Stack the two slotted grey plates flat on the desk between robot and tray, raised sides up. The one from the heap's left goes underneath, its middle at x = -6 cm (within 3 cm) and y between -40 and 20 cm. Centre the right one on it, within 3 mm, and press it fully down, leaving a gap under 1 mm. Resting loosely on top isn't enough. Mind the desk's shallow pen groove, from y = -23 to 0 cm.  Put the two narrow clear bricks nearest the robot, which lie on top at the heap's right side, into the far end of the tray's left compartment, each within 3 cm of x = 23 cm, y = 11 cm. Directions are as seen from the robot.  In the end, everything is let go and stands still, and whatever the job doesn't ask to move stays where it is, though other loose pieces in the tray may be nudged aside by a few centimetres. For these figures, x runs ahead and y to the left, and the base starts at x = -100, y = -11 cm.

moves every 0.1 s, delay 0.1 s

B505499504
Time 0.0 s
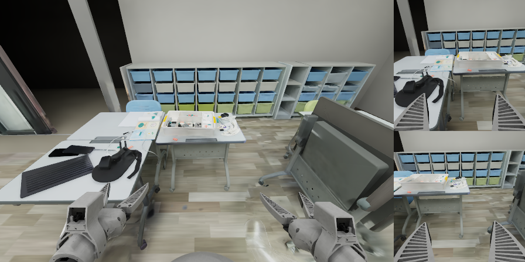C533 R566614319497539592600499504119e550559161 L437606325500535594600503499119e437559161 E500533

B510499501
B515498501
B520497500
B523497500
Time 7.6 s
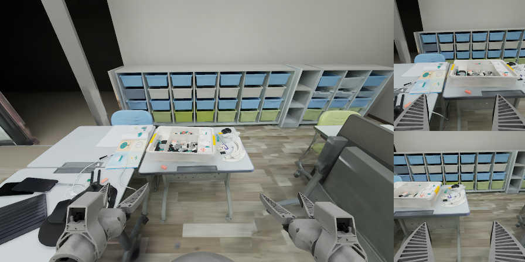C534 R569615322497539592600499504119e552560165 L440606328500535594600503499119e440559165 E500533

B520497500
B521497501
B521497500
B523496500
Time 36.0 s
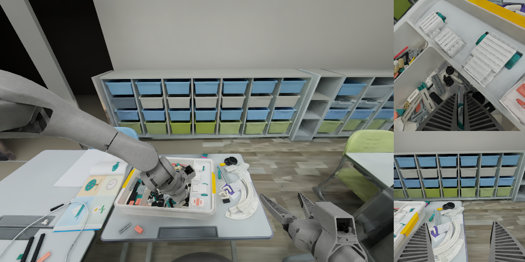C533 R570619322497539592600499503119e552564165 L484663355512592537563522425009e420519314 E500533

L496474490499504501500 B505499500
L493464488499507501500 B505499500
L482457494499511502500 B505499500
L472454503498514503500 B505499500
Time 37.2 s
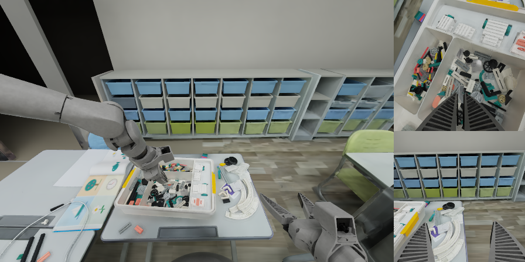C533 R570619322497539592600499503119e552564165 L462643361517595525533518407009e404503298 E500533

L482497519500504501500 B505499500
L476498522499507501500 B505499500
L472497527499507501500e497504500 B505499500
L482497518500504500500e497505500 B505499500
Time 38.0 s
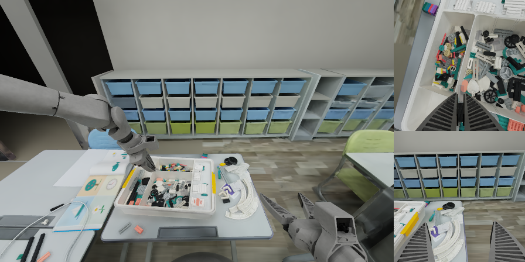C533 R570619322497539592600499503119e552564165 L445642377518596520517517403009e404505299 E500533

L482502515499505501500 B505499500
L475502519499507502500 B505499500
L471502523499507502500e506516511 B505499500
L482502515499505501500e503513507 B505499500
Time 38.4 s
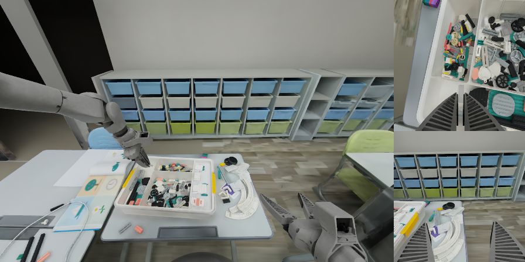C533 R570619322497539592600499503119e552564165 L436642385517597517509516402009e407508303 E500533

L486516510498506501500 B505499500
L486524515498509502500 B505499500
L484528516497510502500 B505499500
L491519507498507501500 B505499500
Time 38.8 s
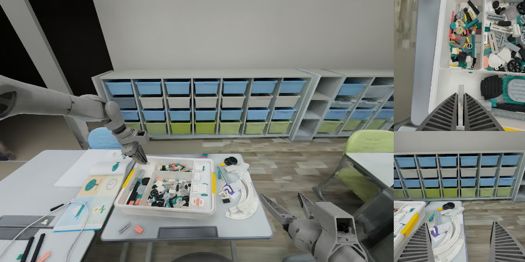C533 R570619322497539592600499503119e552564165 L430647392517598513498514401009e412516308 E500533

L498520500499505501500 B505499500
L502521501499504501500 B505499500
L502521501498504501500 B505499500
L502518500498503501500 B505499500
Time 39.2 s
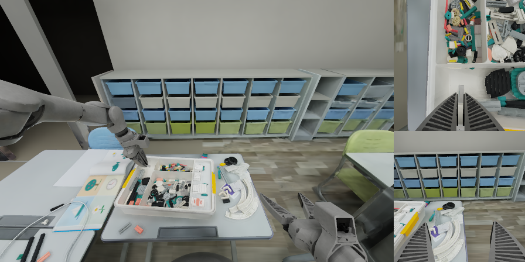C533 R570619322497539592600499503119e552564165 L429655394517598511491512401009e418524313 E500533

L501512499 B505499500
L501509499 B505499500
L501508500 B505499500
L502508500 B505499500
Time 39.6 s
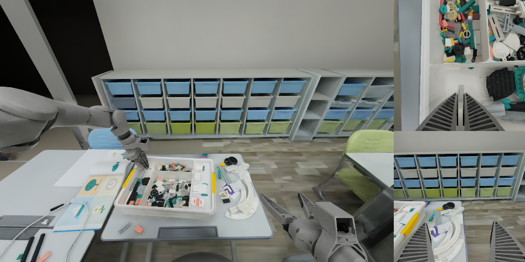C533 R570619322497539592600499503119e552564165 L429660394516598509489511401009e421529315 E500533

L502506501 B505499500
L502505502 B505499500
L502505502 B505499500
L502505502 B505499500
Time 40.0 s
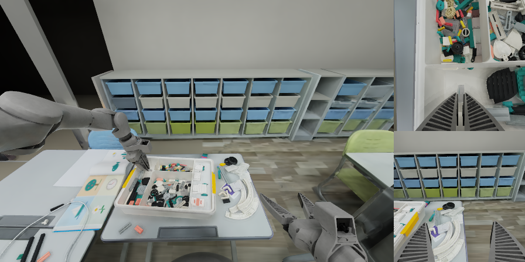C533 R570619322497539592600499503119e552564165 L430662394516598508489510401009e422532316 E500533

L501505502 B505499500
L501503501e496503499 B505499500
Le495500498 B505499500
L495503497 B505499500
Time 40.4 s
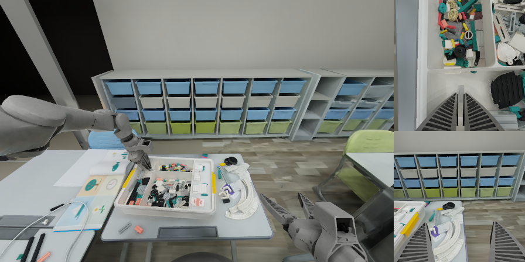C533 R570619322497539592600499503119e552564165 L432663395517598509489512401009e423533316 E500533

L496502498 B505499500
L496501499 B505499500
L496500499 B505499500
L497500499 B505499500
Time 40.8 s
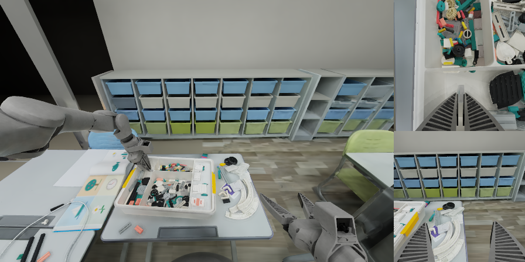C533 R570619322497539592600499503119e552564165 L431664395517598509489511401009e422533316 E500533

B505499500
B505499500
B505499500
B505499500
B505499500
B505499500
L500502501 B505499500
L500504501 B505499500
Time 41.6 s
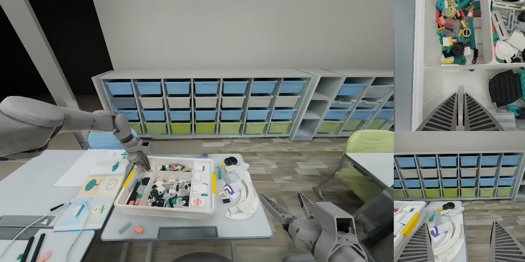C533 R570619322497539592600499503119e552564165 L430664395517598509489511401009e422533316 E500533

L501504499500501500514 B505499500
L503502499500501500506 B505499500
L503501499 B505499500
L502500500 B505499500
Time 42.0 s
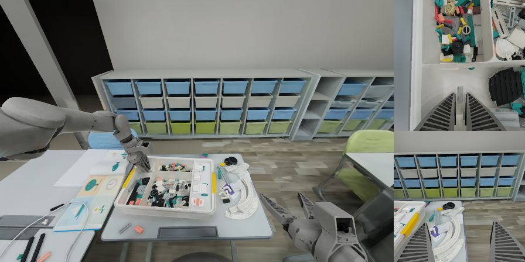C533 R570619322497539592600499503119e552564165 L430665394516598509489511401016e422534316 E500533

B505499500
B505499500
B505499500
L499493500 B505499500
L498487500 B505499500
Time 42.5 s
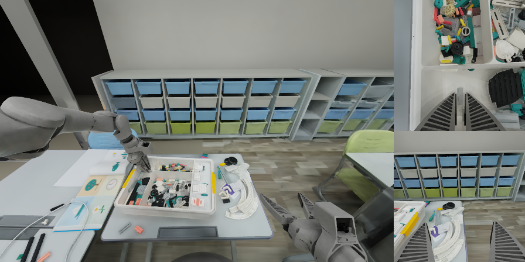C533 R570619322497539592600499503119e552564165 L430664394516598509489511401015e422533316 E500533

L496476499501504500500 B505499500
L494469496500508501500 B505499500
L500461494500513501500 B505499500
L504458493501517502500 B505499500
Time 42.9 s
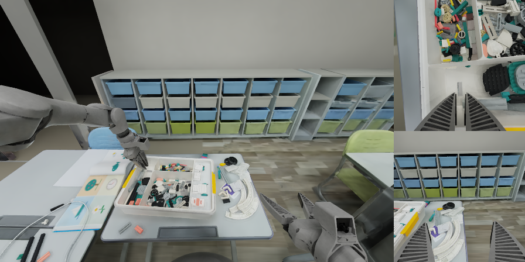C533 R570619322497539592600499503119e552564165 L428655393515598508481511402015e418526314 E500533

L516467489501518502500 B505499500
L526476485501518501500e490478490 B505499500
L521487489501512500500e492488493 B505499500
L522495488500509500500 B505499500
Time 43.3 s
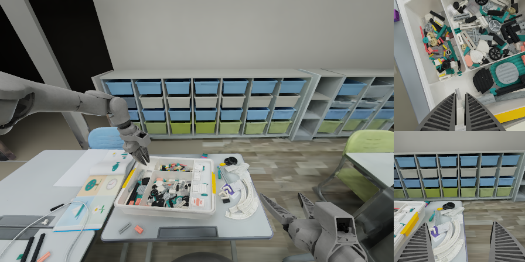C533 R570619322497539592600499503119e552564165 L434644388514599506458511410015e415517311 E500533

L529498484500511501500 B505499500
L533498484501512502500 B505499500
L533498485501513502500 B505499500
L534498485501513501500 B505499500
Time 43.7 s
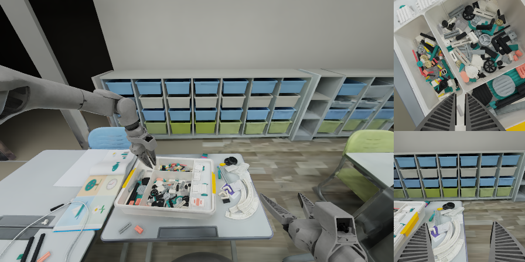C533 R570619322497539592600499503119e552564165 L445643382513599504444511418015e415513310 E500533

L534499484500512501500e502496500 B505499500
L533499483500512502500e503498501 B505499500
L533503480500513502500 B505499500
L533502480500513502500 B505499500
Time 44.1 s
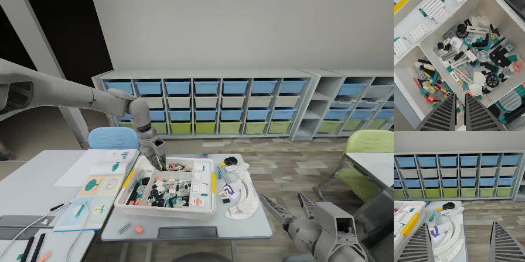C533 R570619322497539592600499503119e552564165 L459642376511599503430510429015e417510310 E500533

L535499483500512501500 B505499500
L535499484500512501500 B505499500
L534500484501513502500 B505499500
L530506486501513502500 B505499500
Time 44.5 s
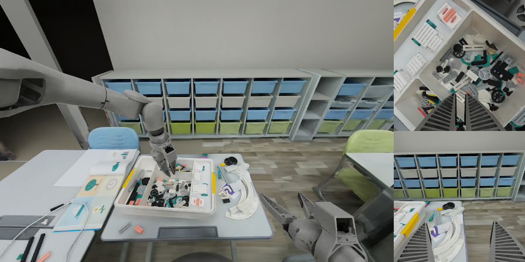C533 R570619322497539592600499503119e552564165 L472643368509600502419508442015e421509312 E500533

L525509489501512501500e510508507 B505499500
L521511489500510501500e508510506 B505499500
L514512487498508501500 B505499500
L510512490499507501500 B505499500
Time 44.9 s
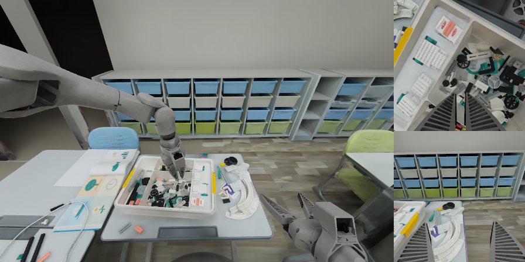C533 R570619322497539592600499503119e552564165 L481646365508600503411508455015e426510314 E500533

L506511494500506501500 B505499500
L505510495499505500500 B505499500
L504509496499504500500 B505499500
L503508497499503500500 B505499500
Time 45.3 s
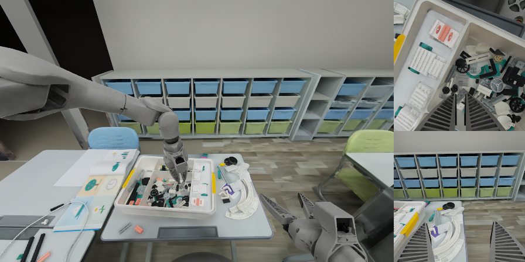C533 R570619322497539592600499503119e552564165 L483649364506600502408507462015e428512316 E500533

L504507496499503500500 B505499500
L503506496500503500500 B505499500
L503506496500503500500 B505499500
L503506496 B505499500
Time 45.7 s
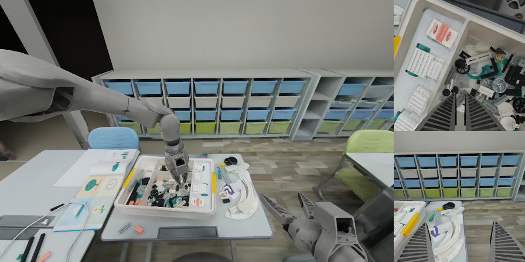C533 R570619322497539592600499503119e552564165 L483651364506600502407507465015e430514316 E500533

L502504496 B505499500
L501503497 B505499500
L501502497 B505499500
L501502497 B505499500
L501502497 B505499500
L501502497 B505499500
L501501498 B505499500
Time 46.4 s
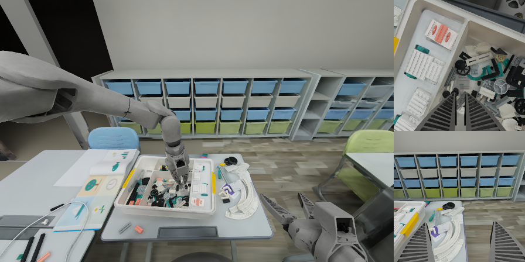C533 R570619322497539592600499503119e552564165 L484652363506600502406506466015e430514317 E500533

B505499500
B505499500
B505499500
L501508497 B505499500
L502514495 B505499500
L502515495 B505499500
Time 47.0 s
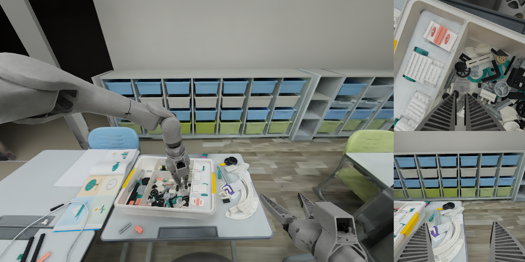C533 R570619322497539592600499503119e552564165 L484654362507600501406507466015e431515317 E500533

L502512497 B505499500
L501510498 B505499500
L500509499 B505499500
L500506501 B505499500
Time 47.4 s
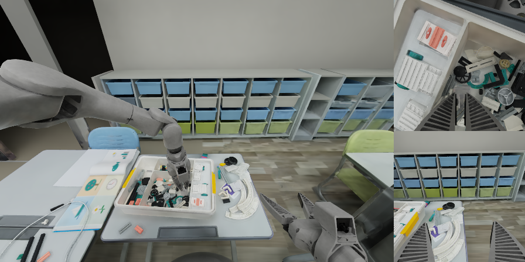C533 R570619322497539592600499503119e552564165 L485659360507600501406507466015e431518318 E500533

L500505502 B505499500
L500505502 B505499500
L500506501 B505499500
L500506502 B505499500
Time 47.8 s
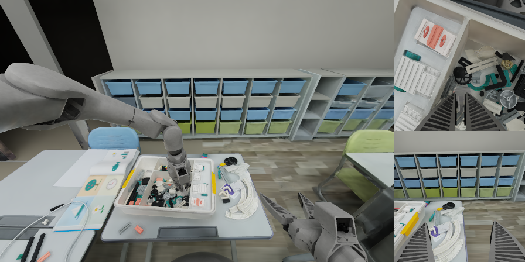C533 R570619322497539592600499503119e552564165 L485661360507600501406506466015e432519318 E500533

L499505502 B505499500
L499502501 B505499500
B505499500
B505499500
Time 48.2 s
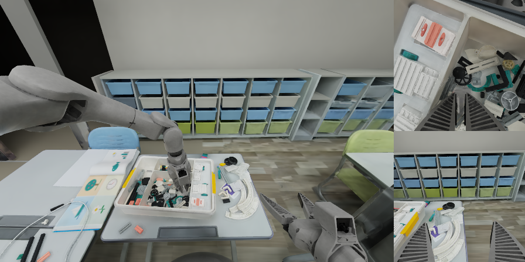C533 R570619322497539592600499503119e552564165 L485663360506600501406506466015e432520318 E500533

L499500502 B505499500
L499500502 B505499500
B505499500
B505499500
B505499500
B505499500
L500500500500500500495 B505499500
L500500500500500500495 B505499500
L500500500500500500495 B505499500
L500500500500500500495 B505499500
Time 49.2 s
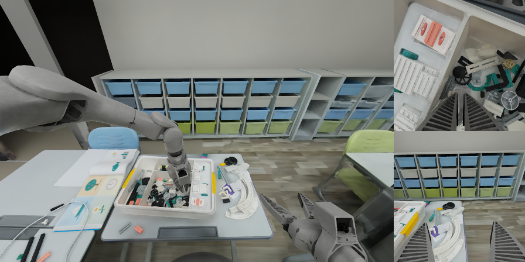C533 R570619322497539592600499503119e552564165 L485663360506600501406506466009e432520318 E500533

L500500500500500500495 B505499500
L500500500500500500495 B505499500
L500493500500500500506 B505499500
L499486501 B505499500
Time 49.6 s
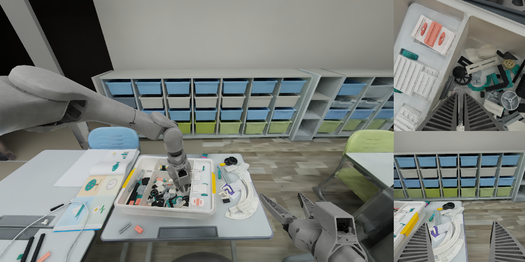C533 R570619322497539592600499503119e552564165 L485662360506600501406506466009e432519318 E500533

L497473502500494500500 B505499500
L496464501499488500500 B505499500
L490462507500483500500 B505499500
L484464510500481500500 B505499500
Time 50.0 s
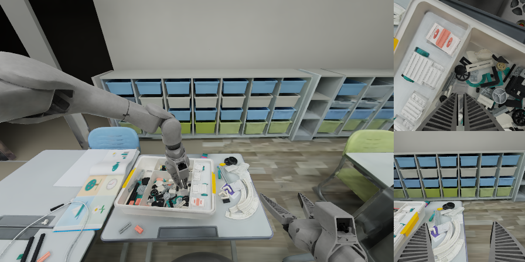C533 R570619322497539592600499503119e552564165 L483652360506600501411506456009e428514316 E500533

L477474514500482500500e478491489 B505499500
L472484517500483500500e479498490 B505499500
L478493510499488500500 B505499500
L478497511499489500500 B505499500
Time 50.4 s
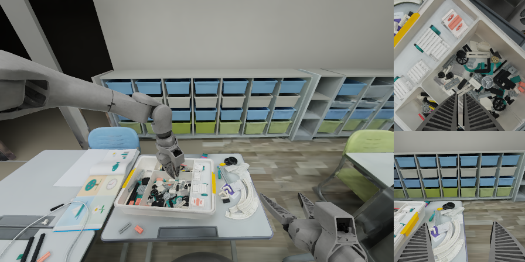C533 R570619322497539592600499503119e552564165 L474643366505600503424506436009e421510312 E500533

L473498515500487500500 B505499500
L472499514500487500500 B505499500
L471500513499487500500 B505499500
L469500515499486500500 B505499500
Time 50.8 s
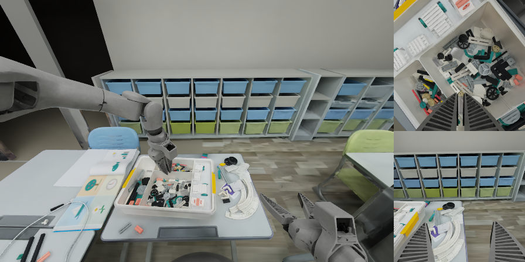C533 R570619322497539592600499503119e552564165 L464642373505600504435506424009e417511310 E500533

L471501513499487500500 B505499500
L471501513499487500500 B505499500
L469502514499486500500 B505499500
L472502513499487500500 B505499500
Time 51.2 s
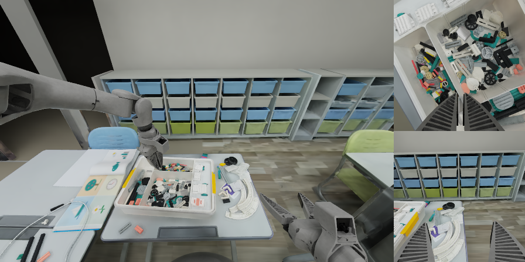C533 R570619322497539592600499503119e552564165 L451642380503600505451506413009e415512309 E500533

L473506512498485500500 B505499500
L472509514499483499500 B505499500
L482508508499489500500 B505499500
L489517506499488500500 B505499500
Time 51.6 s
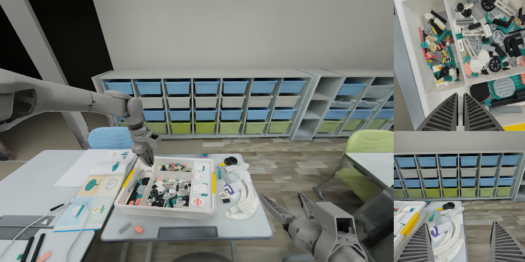C533 R570619322497539592600499503119e552564165 L439644386502600505469505405009e415516310 E500533

L492526507499484499500 B505499500
L494521503499489500500 B505499500
L500520500499493500500 B505499500
L504521501500493499500 B505499500
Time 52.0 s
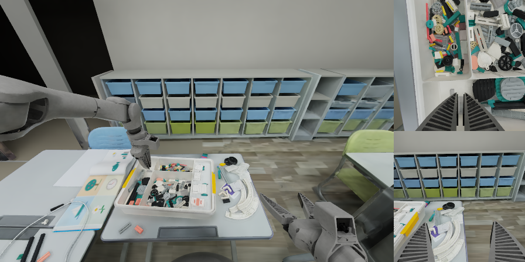C533 R570619322497539592600499503119e552564165 L435652388501600505486505401009e417521312 E500533

L503521499499493499500 B505499500
L503517499499494499500 B505499500
L503510500500497500500 B505499500
L503508499 B505499500
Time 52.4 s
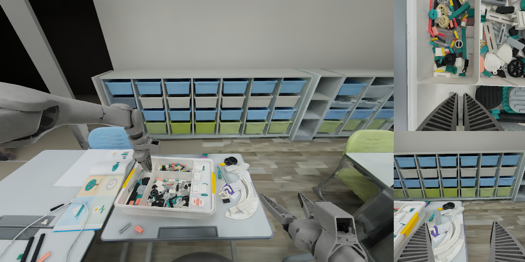C533 R570619322497539592600499503119e552564165 L435659389501600505494505400009e419525314 E500533

L504509499 B505499500
L503509499 B505499500
L504507500 B505499500
L505506500 B505499500
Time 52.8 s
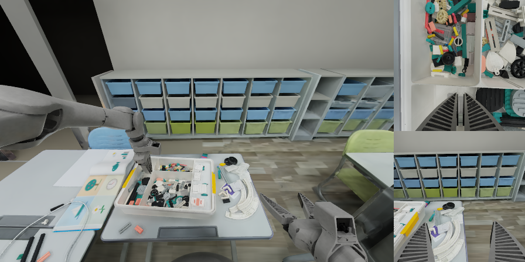C533 R570619322497539592600499503119e552564165 L435662389500600505495505400009e420527315 E500533

L505506500 B505499500
L505506500 B505499500
L505506500 B505499500
L505503499 B505499500
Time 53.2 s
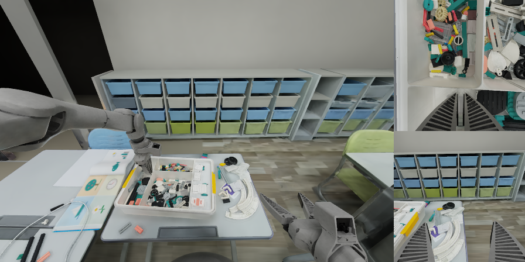C533 R570619322497539592600499503119e552564165 L435664389500600505495505400009e421528315 E500533

L505501499 B505499500
L505500500 B505499500
L505500500 B505499500
L504500500 B505499500
L504501500 B505499500
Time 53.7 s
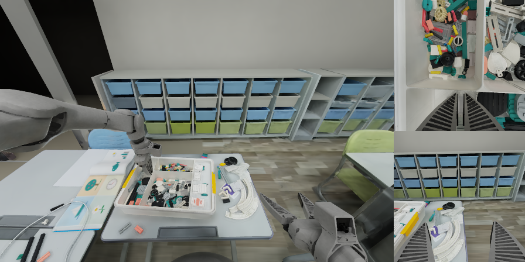C533 R570619322497539592600499503119e552564165 L435664389500600505495505400009e421529315 E500533

L503501500 B505499500
B505499500
B505499500
B505499500
L500502500 B505499500
L500503500 B505499500
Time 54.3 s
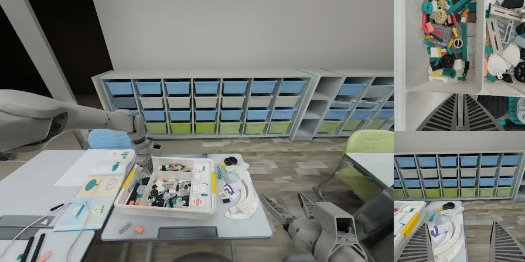C533 R570619322497539592600499503119e552564165 L436665389501600505495505400009e421529315 E500533

L500502500500500500514 B505499500
L500501500500500500506 B505499500
B505499500
B505499500
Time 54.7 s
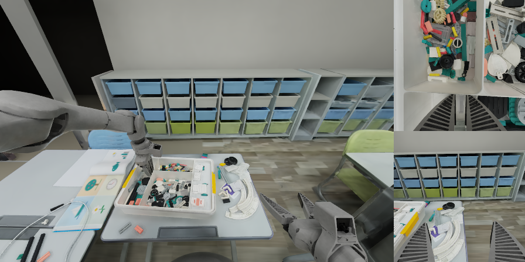C533 R570619322497539592600499503119e552564165 L436665389501600504495505400016e421529315 E500533

B505499500
B505499500
B505499500
L500493500 B505499500
L500486500 B505499500
L497475499499494500500 B505499500
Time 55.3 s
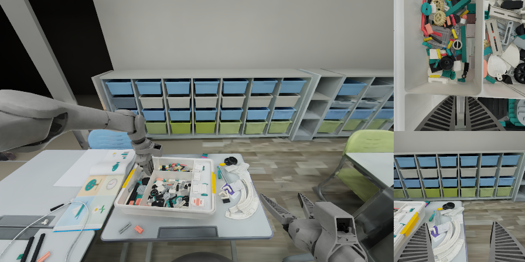C533 R570619322497539592600499503119e552564165 L437664389501600505494505400015e421528315 E500533

L495468498499488500500 B505499500
L498464499500484501500 B505499500
L501463498500482501500 B505499500
L508468496500481501500 B505499500
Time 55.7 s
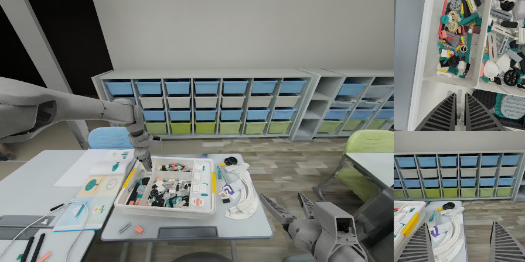C533 R570619322497539592600499503119e552564165 L437652387501600503512503401015e419521313 E500533

L513474495500481502500 B505499500
L520483492499481502500 B505499500
L527490490499482501500e507504504 B505499500
L529497487499483502500e508510506 B505499500
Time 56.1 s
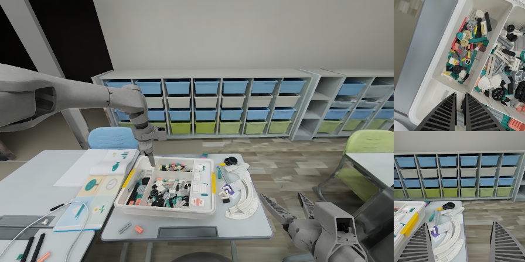C533 R570619322497539592600499503119e552564165 L445642386500600504538504408015e420516313 E500533

L528506481498483502500 B505499500
L520506485498489502500 B505499500
L519506484497489502500 B505499500
L527503486498485501500 B505499500
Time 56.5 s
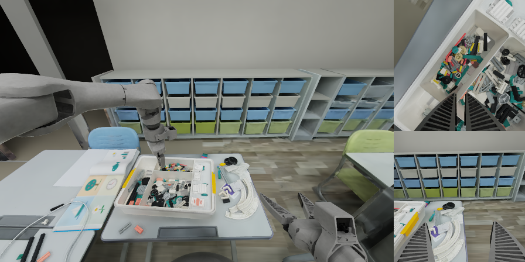C533 R570619322497539592600499503119e552564165 L456641382498600503557504418015e424520316 E500533

L519507485498489501500e522493507 B505499500
L521499492500487502500e526489506 B505499500
L530493497501485501500 B505499500
L523496496500489501500 B505499500
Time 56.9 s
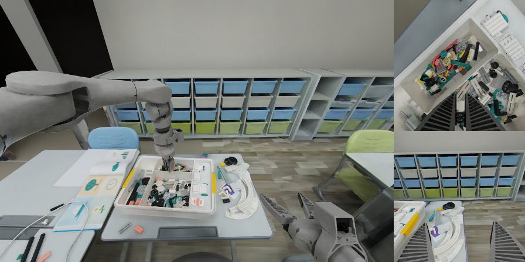C533 R570619322497539592600499503119e552564165 L467643376497600501571502430015e432519318 E500533

L522502492499487502500e524497505 B505499500
L526507489499483502500e528495504 B505499500
L527509497501481502500 B505499500
L523514499501480501500 B505499500
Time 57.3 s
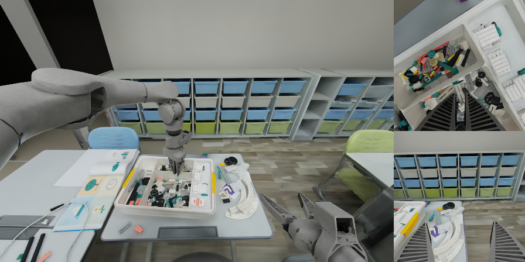C533 R570619322497539592600499503119e552564165 L477645371496600498584502446015e440520320 E500533

L512518500501484501500 B505499500
L503520500500489501500 B505499500
L501519499500491501500e509506501 B505499500
L500514499500493501500e508502501 B505499500
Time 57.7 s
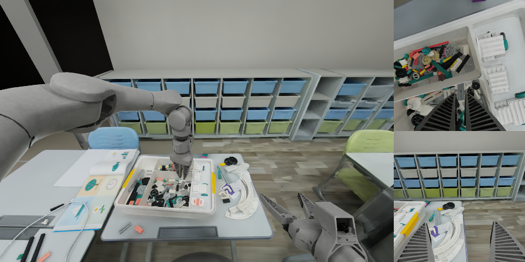C533 R570619322497539592600499503119e552564165 L481653371495600497594503466015e446523321 E500533

L502507502 B505499500
L500507502 B505499500
L499508500 B505499500
L498508500 B505499500
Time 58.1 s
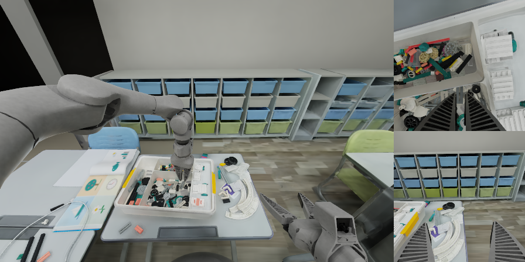C533 R570619322497539592600499503119e552564165 L482656371495600497595504470015e448524321 E500533

L498507500 B505499500
L498507500 B505499500
L498507500 B505499500
L498507500 B505499500
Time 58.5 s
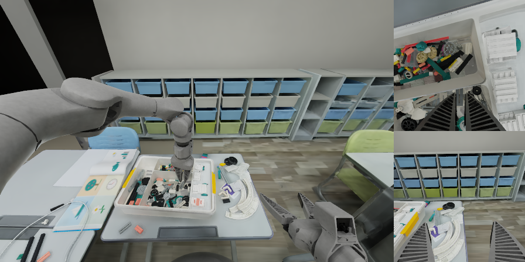C533 R570619322497539592600499503119e552564165 L482658371495600497595504470015e448526321 E500533

L498504500 B505499500
L498502500 B505499500
L498501500 B505499500
L498501500 B505499500
L498501500 B505499500
B505499500
